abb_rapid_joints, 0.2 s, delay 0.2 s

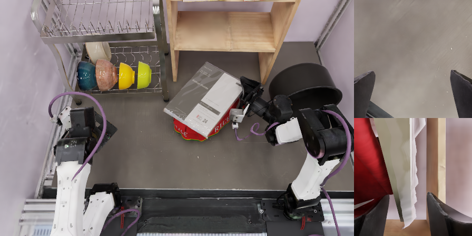R joints 11 105 31 74 -36 -91, 424 -147 149, 68 74 0, 0 0 100, 45. L joints 4 42 47 -59 -14 -43, 187 338 163, 55 29 -78, 72 -65 26, 85. Camera -160 36 950, 48 5 -88, 3 -100 -4
T_ROB_R: MoveAbsJ [11.1,105.0,30.5,74.4,-36.0,-91.2], vmax, fine, tool0;
T_ROB_R: g_MoveTo 45.3;
T_ROB_L: MoveAbsJ [4.3,41.7,47.3,-58.7,-14.3,-43.4], vmax, fine, tool0;
T_ROB_L: g_MoveTo 84.8;

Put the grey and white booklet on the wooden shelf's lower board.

T_ROB_R: MoveAbsJ [11.4,105.1,30.7,73.9,-35.2,-90.9], vmax, fine, tool0;
T_ROB_R: g_MoveTo 44.6;
